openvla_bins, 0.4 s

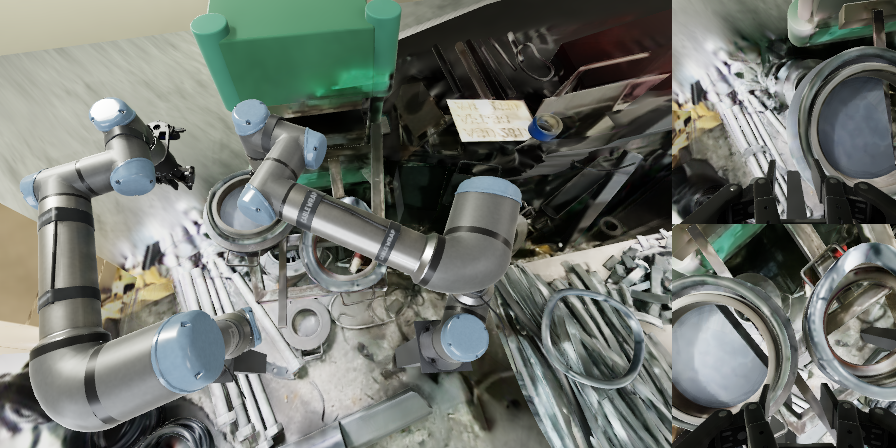R -167 -76 878, 2 46 89, 87 42 -24, 52. L -456 -114 893, -1 35 94, 100 -1 1, 39. Camera 1090, -2 -46 -89

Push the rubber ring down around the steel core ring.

128 128 129 128 128 128 154 131 141 162 121 128 129 0
